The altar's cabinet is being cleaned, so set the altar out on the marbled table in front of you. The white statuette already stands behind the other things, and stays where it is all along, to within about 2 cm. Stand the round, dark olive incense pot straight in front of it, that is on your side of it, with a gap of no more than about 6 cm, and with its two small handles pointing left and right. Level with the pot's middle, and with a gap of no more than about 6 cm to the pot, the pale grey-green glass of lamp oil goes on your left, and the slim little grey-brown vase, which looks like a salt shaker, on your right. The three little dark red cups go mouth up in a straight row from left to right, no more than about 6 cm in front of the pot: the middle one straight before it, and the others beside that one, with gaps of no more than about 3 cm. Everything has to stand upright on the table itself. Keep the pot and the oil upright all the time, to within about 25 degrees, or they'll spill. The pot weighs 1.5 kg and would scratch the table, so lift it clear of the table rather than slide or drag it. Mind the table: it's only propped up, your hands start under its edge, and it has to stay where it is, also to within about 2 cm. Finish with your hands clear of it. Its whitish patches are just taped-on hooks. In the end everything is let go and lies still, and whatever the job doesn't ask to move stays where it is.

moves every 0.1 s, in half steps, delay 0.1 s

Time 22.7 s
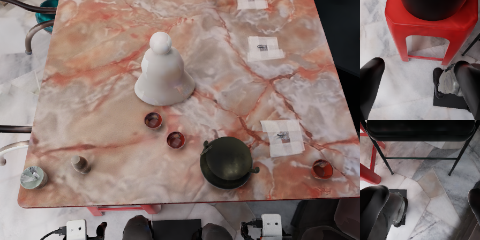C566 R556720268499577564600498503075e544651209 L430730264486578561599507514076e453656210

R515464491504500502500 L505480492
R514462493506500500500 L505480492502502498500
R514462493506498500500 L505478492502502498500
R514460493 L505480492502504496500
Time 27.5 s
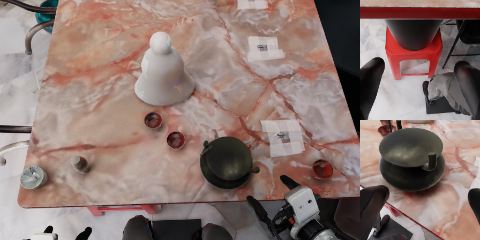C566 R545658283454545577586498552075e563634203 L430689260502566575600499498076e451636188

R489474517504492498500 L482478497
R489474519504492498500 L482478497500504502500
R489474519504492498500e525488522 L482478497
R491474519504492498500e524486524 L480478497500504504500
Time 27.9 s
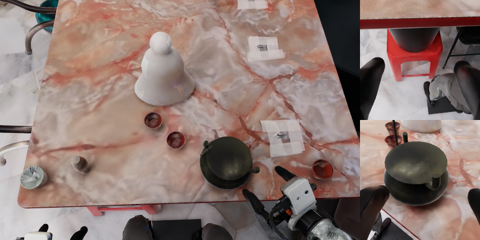C566 R542655286450543575583497556075e566635207 L428687260504565576600500495076e449635188

R489476517504492500500 L482478495
R487478517502494502500 L480478497498504504500
R485484515500496500500 L480478499498504504500
R481484515500494500500 L480478499498506504500
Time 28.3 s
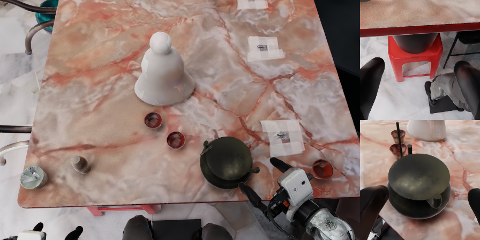C566 R539652289446542573580498561075e569634211 L426684260506566575600500492076e447634188

R479484515500492500500 L480478499
R479484515500492500500 L478478501500504504500
R479484515500492500500 L478480499500504504500
R479484515500494500500 L478480499498504504500
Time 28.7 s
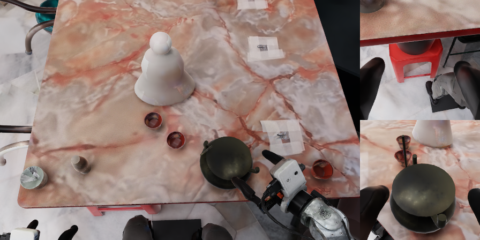C566 R534649292441541570576498565075e572634217 L424681261509566575599501488076e444632189

R481484513500494498500 L478480499
R479486513500494498500e516486527 L478480501500504502500
R477488513500494498500e516484529 L478480503500504502500
R475486512500494500500 L476480504500504504500
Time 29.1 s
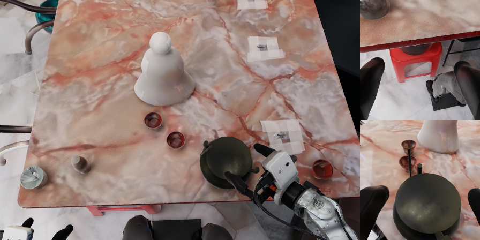C566 R529647294438542566572498569075e574634223 L422679262511566574599500485076e441631190

R477486517500494500500 L478478507500504504500
R479488515 L476480504498504504500
R481490515498496498500 L476480504498504504500
R479490515498496498500 L476480504500504504500
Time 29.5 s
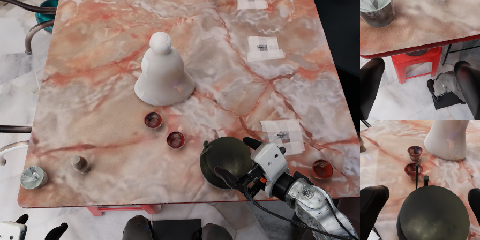C566 R524645296435542563569499572075e575633229 L420676263514567573598501480076e438630191

R481490515498494498500 L478480505
R483492517 L478480507500504504500
R483492519498498498500 L477480511500504504500
R481492519496498498500 L475480510500504504500
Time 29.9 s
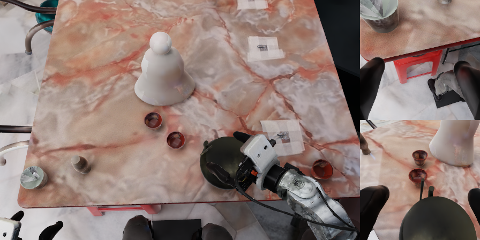C566 R519644299432542560566499575075e575633236 L418674265516568572597501477076e435629193

R483492519496498496500 L475480510500504504500
R483492521496498496500 L475480510498504504500
R483492521498498496500 L477480511498504504500
R483492521498498496500 L477480511
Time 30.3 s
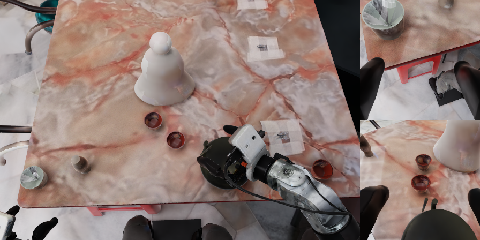C566 R514643302431545557563499578075e574632244 L416673267519569570596501473076e431629196

R485492521498498498500 L477480511502502504500
R484492523496500498500 L477480511502504504500
R484492525496500496500 L479482513500504504500
R484492527496500496500 L479480513500504504500
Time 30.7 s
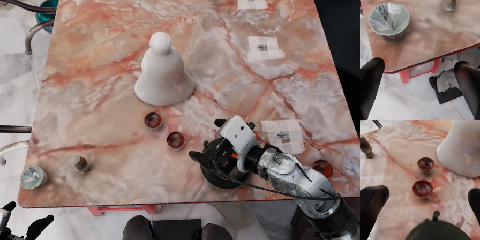C566 R509642305430548553561500580075e571632252 L414671268521570569595501470076e429628198

R486494527496502494500 L479480513500504502500
R484494527496502496500 L479480513
R484492527496500496500 L479480515502502504500
R484490529498500496500 L479480515500504504500
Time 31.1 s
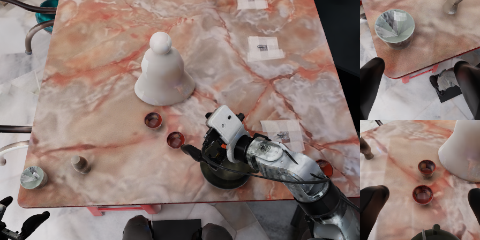C566 R505643308431552550559501581075e567631259 L412670270523570567594501467076e426627201

R486490529498502496500 L479482513
R486494529498504494500 L481484513500504502500
R488498529498506494500 L485486513
R486500529498504494500 L485484515500504504500
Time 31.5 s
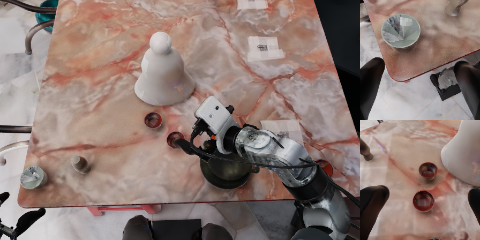C566 R500643311432556547558501582075e563630265 L410669272525571565593500464076e424626204

R486498531498504494500 L485484515
R484498531498504494500 L485482515500504504500
R484498531498506494500 L485484515500504502500
R486498531498506494500 L485484515500504502500
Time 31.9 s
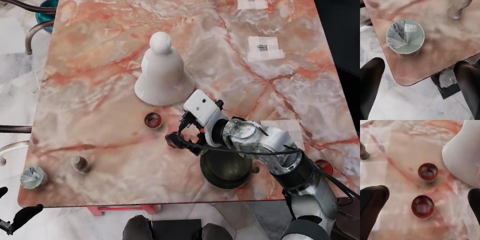C566 R496646315435561545558502581075e558629270 L409668275527573563592500461076e422625207

R490494527 L487486513
R490498525500504498500 L489486513502502504500
R486500523500506498500 L489486513502504504500
R484502525500506496500 L489486515502504504500
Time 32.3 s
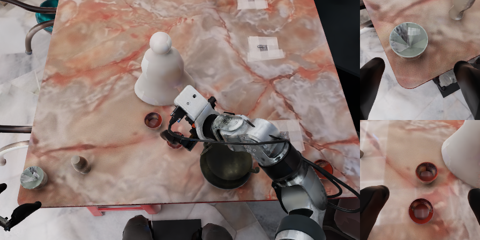C566 R493649317438565544559502581075e554628273 L408667276528573562591500459076e421624210

R484502525502506496500 L489488515502504504500
R486504525500506496500 L489488515500504504500
R484504525500506496500 L489488515
R484502527502506498500 L489488515500504504500
